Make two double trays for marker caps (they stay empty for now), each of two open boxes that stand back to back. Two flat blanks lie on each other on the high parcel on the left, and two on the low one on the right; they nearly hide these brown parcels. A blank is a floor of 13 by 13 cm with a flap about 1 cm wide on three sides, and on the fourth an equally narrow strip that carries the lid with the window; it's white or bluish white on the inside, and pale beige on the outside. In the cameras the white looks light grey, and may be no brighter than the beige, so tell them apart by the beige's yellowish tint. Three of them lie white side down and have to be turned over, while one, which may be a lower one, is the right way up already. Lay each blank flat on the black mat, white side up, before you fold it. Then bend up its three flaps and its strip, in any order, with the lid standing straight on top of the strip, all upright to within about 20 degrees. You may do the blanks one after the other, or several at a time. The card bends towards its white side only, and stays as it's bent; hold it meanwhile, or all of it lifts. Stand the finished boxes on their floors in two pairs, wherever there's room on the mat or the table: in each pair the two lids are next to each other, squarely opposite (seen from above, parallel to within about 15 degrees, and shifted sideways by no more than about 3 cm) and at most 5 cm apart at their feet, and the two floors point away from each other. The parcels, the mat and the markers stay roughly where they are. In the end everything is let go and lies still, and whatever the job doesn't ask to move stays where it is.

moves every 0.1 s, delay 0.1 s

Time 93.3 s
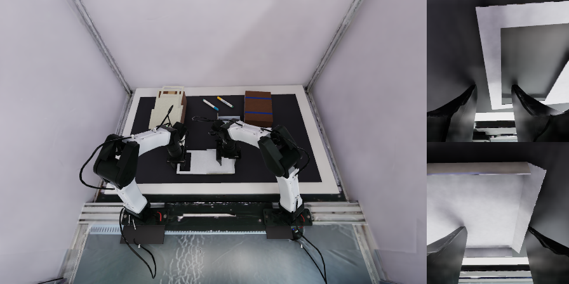C560 R507714341502600496600497498064 L445715338501600498600499495036

R518526496500501479500 L495508498500497501500
R516526497501501483500 L495508498500497501500
R514525498501501485500 L495508498500497501500
R512525499501500487500 L495508498500497501500
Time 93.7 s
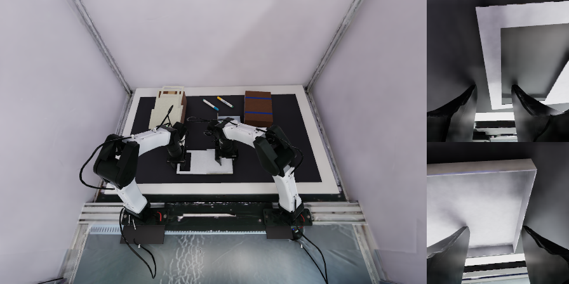C560 R506714341511599496599489499058 L445715338501600498600499495036

R510524500502500488500 L495508498500497501500
R510525500502500489500 L495508498500497501500
R510525500502501490500 L495508498500497501500
R510525500502501491500 L495508498500497501500
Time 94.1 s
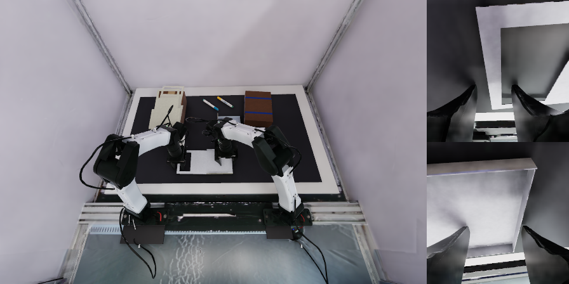C560 R506714341514599496599486499058 L445715338501600498600499495036

R510525500501501491500 L495508498500497501500
R510525500501501491500 L495508498500497501500
R510525500501501491500 L495508498500497501500
R510525499501501491500 L495508498500497501500
R510525500502501491500 L495508498500497501500
R508524501502500499510 L499505497500496501500
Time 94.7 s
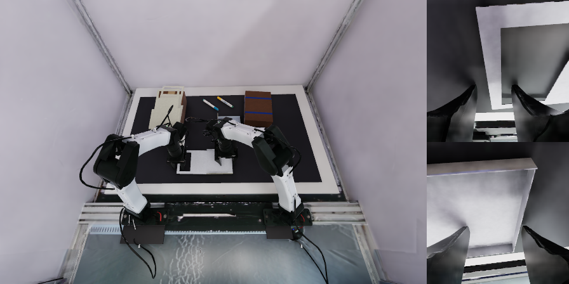C560 R506714341514599496599486499058 L445715338501600498600499495036

R507522502502499507510 L502503495500495500500
R516527499501499506516 L502503496500495500488
R521530496500500504510 L501503496500496500488
R524533493498499496507 L500503497501497500481
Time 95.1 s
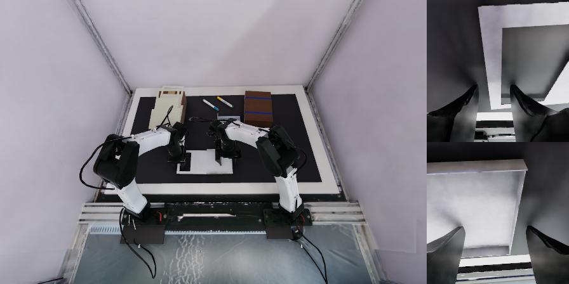C560 R508714341507600497600493499071 L445715338501600498600499497028

R527535491498499490500 L500503497501498500489
R526534491498499487500 L499503496500498501487
R526534492498499487500 L499503496500498501494
R525532493498499487500 L499501495
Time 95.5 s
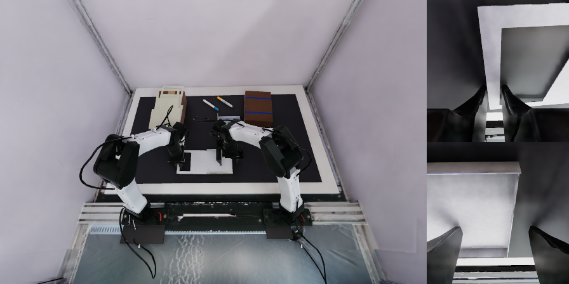C560 R509714341503600497600497498075 L446715338501600498600499498012

R525532493498499487500 L499498494499499500500
R525533492498499487500 L501493495499500497500
R526533491498499487500 L502489495499500494500
R526533491498499487500 L504486497500500491500
R526533492498499487500 L506484498501501487500
R525532493498499487500 L508485500502502483500
R525532493498499487500 L509488501502502480500
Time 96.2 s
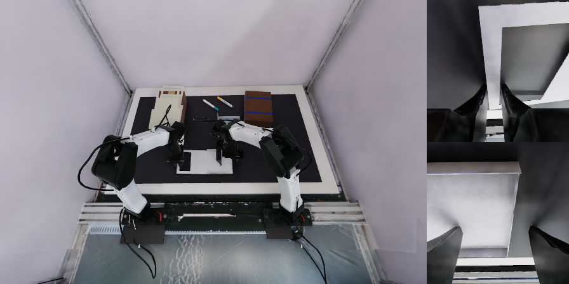C560 R509714341503600497600497498075 L446713338505600498600495499012

R525533493498499487500 L510495501502502477512
R526533491498499487500 L511500500502502475512
R526534491498499487500 L512498498501501476510
R526533492498499487500 L515494498501500478500
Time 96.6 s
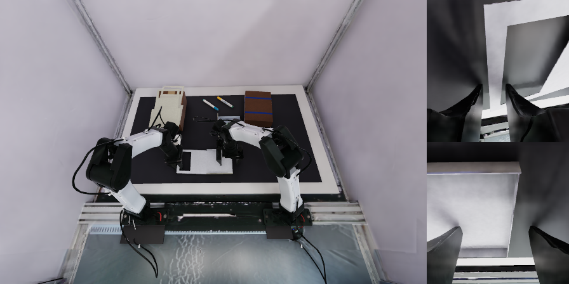C560 R509714341503600497600497498075 L446714337522598497598479501022

R525532493498499487500 L517486499501500484500
R525532493498499487500 L517481498501499488500
R526533492498499487500 L516470502505496495500
R526533491498499487500 L516460504510493500500
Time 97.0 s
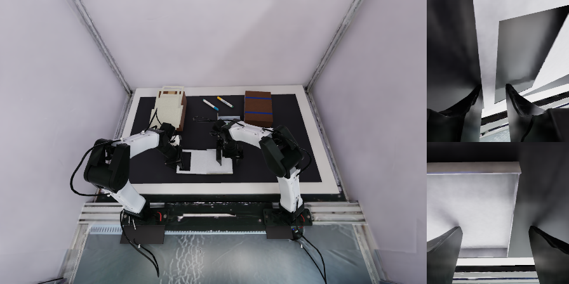C560 R509714341503600497600497498075 L448714336532595496595468503022

R526533492498499487500 L521451507516490504500
R525532493498499487500 L525447509521489507500
R525532493498499487500 L528448512524488509500
R526533492498499487500 L527450514526487510500
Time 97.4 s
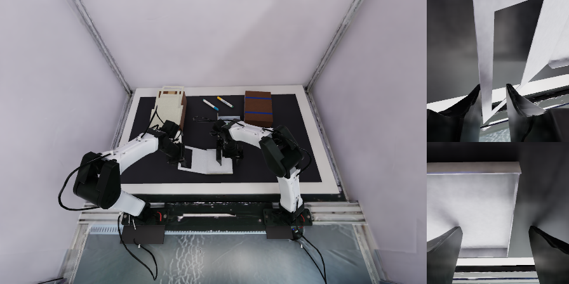C560 R509714341503600497600497498075 L454702336528595511596472502023

R526533491498499487500 L528456515527487510500
R526533491498499487500 L529459515528488510500
R525533493498499487500 L529463516529488509495
R525532493498499487500 L529464516530489508495
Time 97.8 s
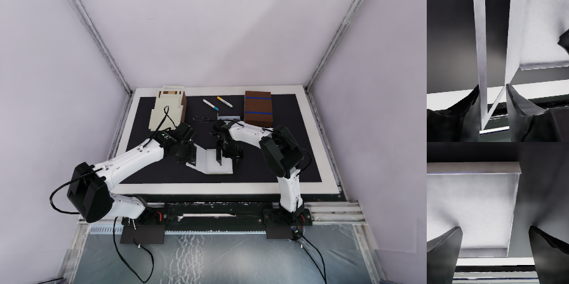C560 R509714341503600497600497498075 L466691336517592535598481500022

R525532493498499487500 L527471513529491506490
R526533491498499487500 L527477510527493505494
R526533491498499487500 L528486509518496503500
R526533492498499487500 L532490509510498501500
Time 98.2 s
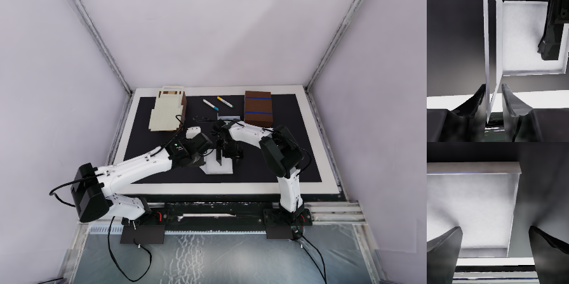C560 R509714341503600497600497498075 L474686334510584553599489498013

R525532493498499487500 L525489512506498498500
R525532493498499487500 L515488512505497497500
R525533492498499487500 L506488510505497497500
R526533491498499487500 L505488509505497498500
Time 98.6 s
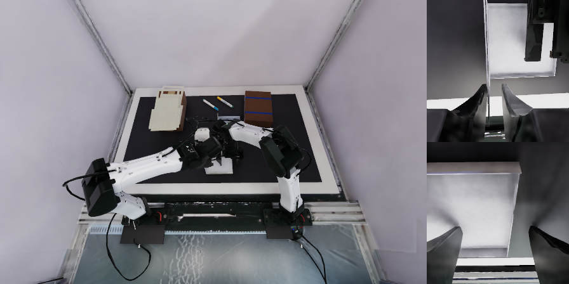C560 R509714341503600497600497499075 L481686334509582557600492496013

R526533491498499487500 L505488509505498498500
R526533492498499487500 L505489509505498498500
R525532493498499487500 L503491508504498498500
R525532493498499487500 L502495505
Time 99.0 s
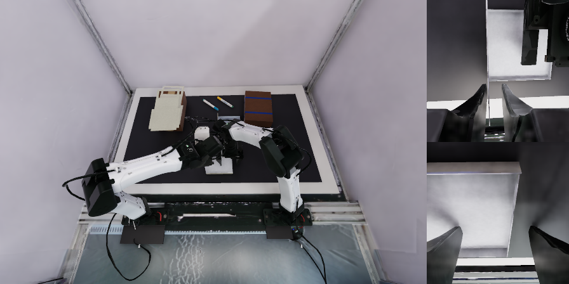C560 R509714341503600497600497499075 L482684335509580559600491498013

R525533492498499487500 L502498503
R526533491498499487500 L502498502
R526533491498499487500 L502499501
R526533492498499487500 L502499501
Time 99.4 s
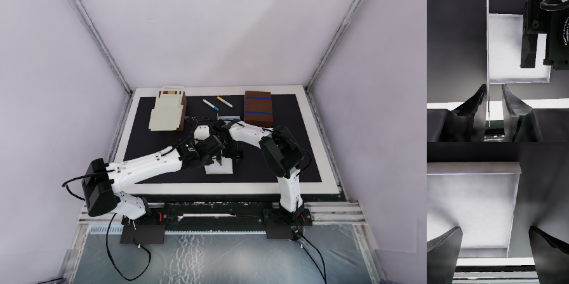C560 R509714341503600497600497499075 L482683336508579560600491499013

R525532493498499487500
R525532493498499487500
R525533492498499487500
R526533491498499487500
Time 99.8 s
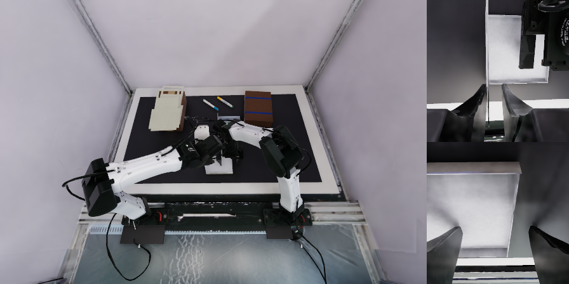C560 R509714341503600497600497499075 L482683336509579561599490499013

R526533491498499487500
R526533492498499487500 L498498495499500501500
R525532492498500487500 L496497491499499502500
R510514496499500495500 L494493485499498502500
R496496499500500503500 L491492478498497503500
R498497498500500503493 L491487472499499503500
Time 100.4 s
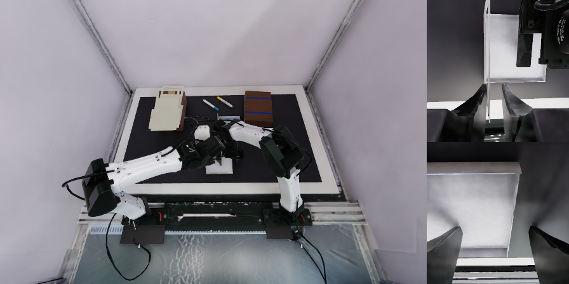C560 R509714341503600497600497499075 L483682335509579561599489499013

R500497499500500502493 L491481469
R504497500501500501475 L489480482503503504500
R507498499501499500480 L487481497506505505500
R510498500501499500467 L476486516512509511507
